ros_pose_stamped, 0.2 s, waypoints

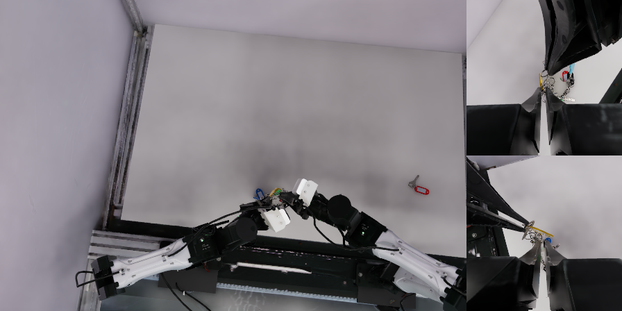R 190 53 206, 34 89 -30, 93 -36 0, 1. L 168 96 218, 66 -65 -38, -75 -57 -33, 3. Camera 11 173 1369, 23 3 -97, 11 -99 0
right_pose: {position: {x: 0.1898, y: 0.0530, z: 0.2065}, orientation: {x: -0.666, y: -0.457, z: -0.486, w: 0.334}}
right_gripper: {position: 0.0013}
left_pose: {position: {x: 0.1684, y: 0.0958, z: 0.2183}, orientation: {x: 0.701, y: -0.448, z: 0.544, w: 0.113}}
left_gripper: {position: 0.0033}

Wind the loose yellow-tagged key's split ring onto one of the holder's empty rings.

right_pose: {position: {x: 0.1876, y: 0.0546, z: 0.2066}, orientation: {x: -0.668, y: -0.453, z: -0.485, w: 0.336}}
right_gripper: {position: 0.0000}
left_pose: {position: {x: 0.1731, y: 0.0904, z: 0.2169}, orientation: {x: 0.697, y: -0.434, z: 0.559, w: 0.115}}
left_gripper: {position: 0.0000}
